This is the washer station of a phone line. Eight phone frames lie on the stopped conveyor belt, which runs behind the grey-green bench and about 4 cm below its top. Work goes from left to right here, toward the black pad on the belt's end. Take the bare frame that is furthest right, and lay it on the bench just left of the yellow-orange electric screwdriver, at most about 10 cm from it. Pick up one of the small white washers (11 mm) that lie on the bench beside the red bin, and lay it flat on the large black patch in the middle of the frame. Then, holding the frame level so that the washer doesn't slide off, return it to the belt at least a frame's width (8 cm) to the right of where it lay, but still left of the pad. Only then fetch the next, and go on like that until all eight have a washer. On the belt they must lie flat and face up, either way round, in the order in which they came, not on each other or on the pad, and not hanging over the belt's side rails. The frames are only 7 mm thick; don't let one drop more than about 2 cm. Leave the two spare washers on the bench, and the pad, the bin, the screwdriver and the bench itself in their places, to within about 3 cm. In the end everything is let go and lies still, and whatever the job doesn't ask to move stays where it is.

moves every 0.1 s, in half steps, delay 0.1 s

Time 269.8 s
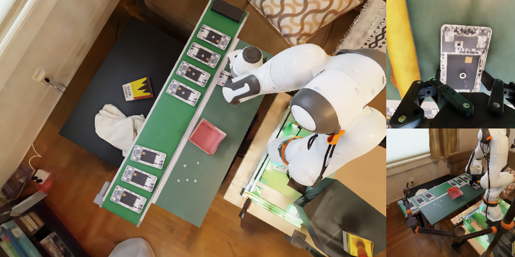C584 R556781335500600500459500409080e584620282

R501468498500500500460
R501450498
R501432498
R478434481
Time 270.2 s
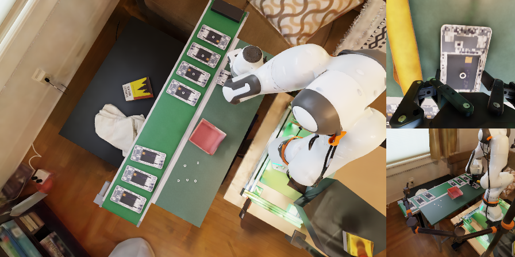C584 R555779336499600501459500409080e585619281

R453442463
R429456448
R445470451
R445480453498504495490
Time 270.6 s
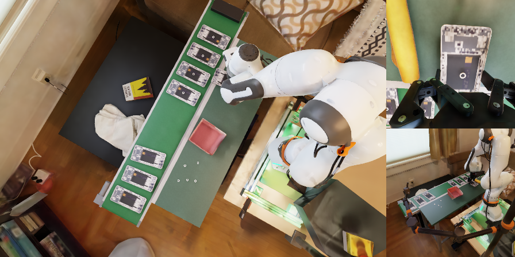C584 R549773335498600501460500408080e587616276

R442484458498506495490
R431486458498506495490
R444486468498504495490
R438488467498504495490
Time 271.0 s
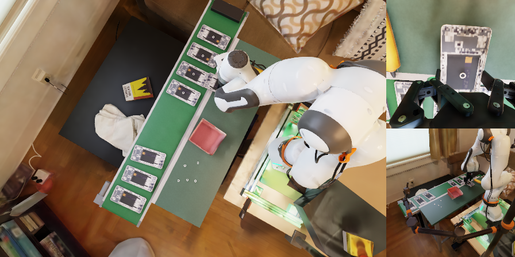C584 R538771327498600501459500409080e585616273

R432492467498504495490
R421496462498504495490
R437500469498504495490
R433504469499504493490
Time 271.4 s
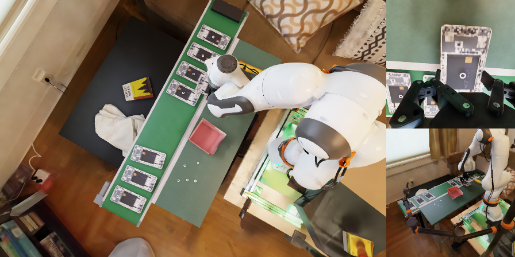C584 R528770322497600500458499409080e582616270

R431508469499504493490
R419508465499504493490
R435506473499504493490
R432508471499504493490
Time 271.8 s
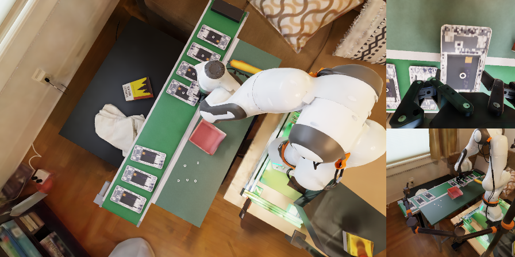C584 R518770317497600500457499410080e578618269

R430510470501504494490
R421512466501504494490
R435512473501502494490
R432514471500502491490
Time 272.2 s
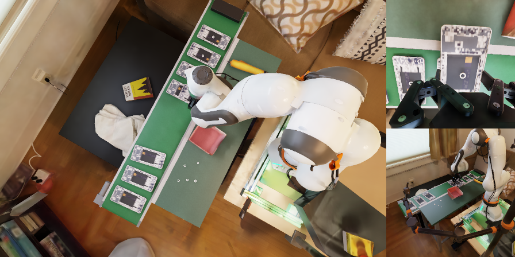C584 R507771312497600500457498410080e573620268

R429518472500504491490
R420520468501504492490
R436516475501504492490
R435524475501504492490
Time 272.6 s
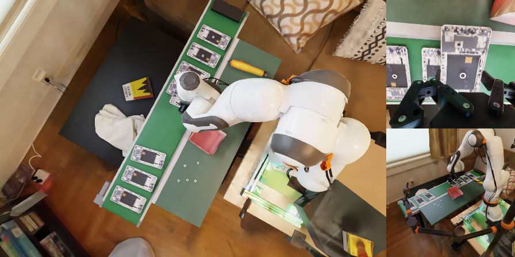C584 R499773308497600499456498410080e568623268

R433528474501504492490
R423534471501504492490
R437528478503504493490
R450540484503502493490
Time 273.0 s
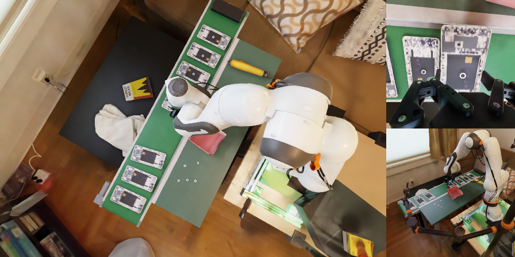C584 R487776303497600499455498411080e562628267

R465548491503502493490
R474552495503502493490
R475550497502502495490
R475544497504502495490
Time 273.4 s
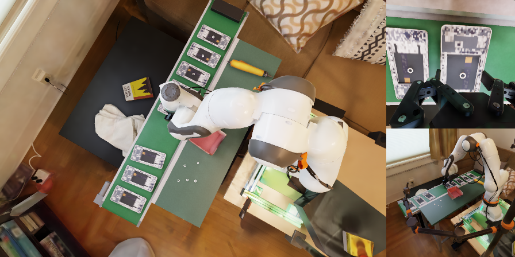C584 R483783300499600498455498411080e556633267

R474536499503502497490
R480522500503502497490
R484518501505502498490
R488516503505502498490
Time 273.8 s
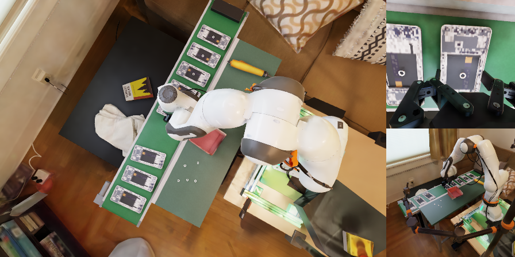C584 R481788299499600498455498411080e553637268

R490514502505502498490
R492514503505502498490
R493514501503502497490
R496512500
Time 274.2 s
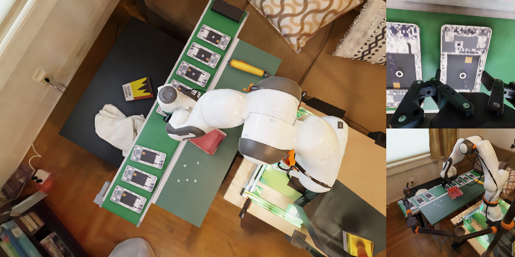C584 R480790300499600498455498411080e552638268

R498512499
R498508499
R497506501
R497506501
R497506501
R497506501
R497506501
R498506499
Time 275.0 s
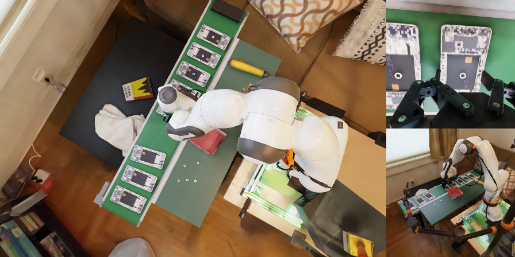C584 R480791299499600498455498411080e551639269

R498506499
R498506499
R500506500
R500504500
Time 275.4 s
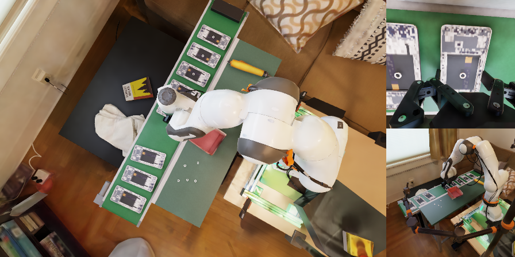C584 R480791299500600499454499411080e551639268

R502504501
R502504501
R502504501
R504502502501500498514
R504500502501500498510
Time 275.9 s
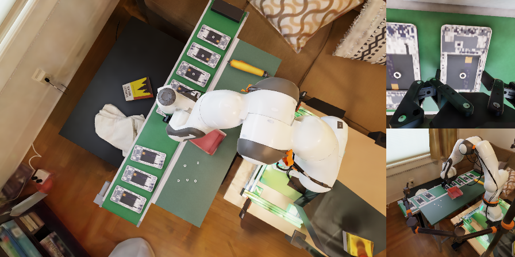C584 R480791299500600499454499411080e551639268

R504494502501500498510
R503484503
R502470505
R503460508
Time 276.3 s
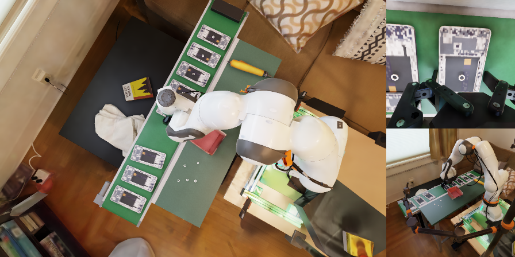C584 R480792298500600499454500411089e550640268

R503444508
R506430505
R495428478501498498500
R486432450499496497500
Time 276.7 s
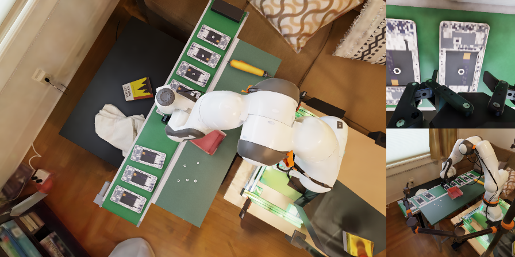C584 R478788299499600500454500411089e551638267

R477442426499494497500
R474454413499492497500
R470462412500492496500
R468466415500492496500
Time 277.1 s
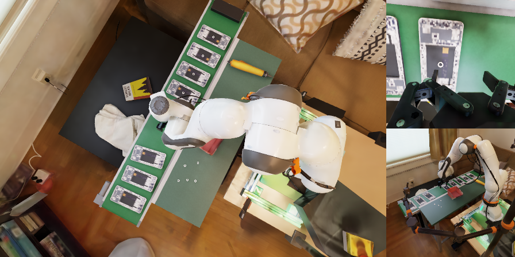C584 R473784291498600500456500410089e552636263

R482470443500494496500
R478474446499494497500
R477478445497494497500
R469480433497494497500
